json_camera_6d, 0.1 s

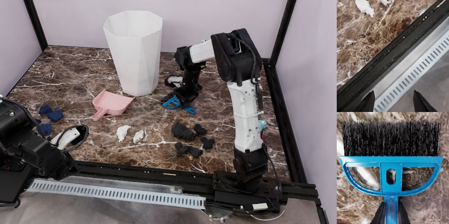R 64 -29 1116, -11 66 74, 68 -49 54, 17. L -277 151 807, 39 41 83, 65 52 -56, 52. Camera 767, 0 -72 -69
{"right": {"position": [0.064, -0.029, 1.116], "rotation": [-0.721, -0.569, 0.396, 0.684, -0.493, 0.537], "gripper": 0.017}, "left": {"position": [-0.277, 0.151, 0.807], "rotation": [0.653, -0.755, 0.066, 0.651, 0.515, -0.557], "gripper": 0.052}}

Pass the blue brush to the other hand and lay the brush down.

{"right": {"position": [0.060, -0.073, 1.080], "rotation": [-0.669, -0.650, 0.362, 0.707, -0.405, 0.580], "gripper": 0.000}, "left": {"position": [-0.254, 0.118, 0.811], "rotation": [0.488, -0.872, 0.045, 0.691, 0.354, -0.630], "gripper": 0.052}}
